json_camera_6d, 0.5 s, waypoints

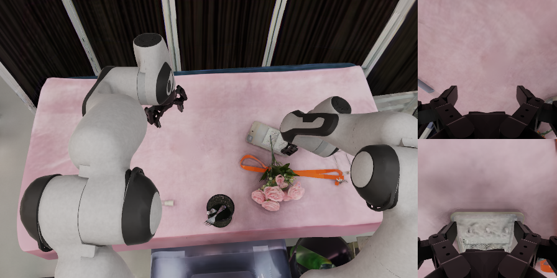R 300 14 1280, -27 34 90, -44 79 -43, 79. L -129 -72 1108, 7 53 84, 75 -58 31, 85. Camera 1158, -1 -47 -88
{"right": {"position": [0.300, 0.014, 1.280], "rotation": [0.858, 0.510, 0.063, -0.438, 0.790, -0.429], "gripper": 0.079}, "left": {"position": [-0.129, -0.072, 1.108], "rotation": [-0.659, -0.611, 0.438, 0.749, -0.585, 0.311], "gripper": 0.085}}

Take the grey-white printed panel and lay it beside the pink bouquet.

{"right": {"position": [0.302, 0.019, 1.294], "rotation": [0.858, 0.510, 0.066, -0.441, 0.794, -0.418], "gripper": 0.039}, "left": {"position": [-0.130, -0.072, 1.109], "rotation": [-0.659, -0.611, 0.439, 0.749, -0.586, 0.309], "gripper": 0.085}}
